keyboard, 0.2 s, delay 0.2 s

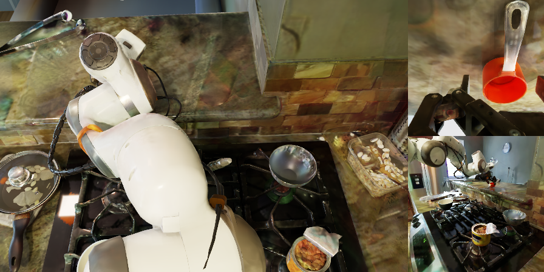R -227 671 712, -10 78 61, -99 1 -17, 80. Camera 873, 0 79 61, 100 1 0

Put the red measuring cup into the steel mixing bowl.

-
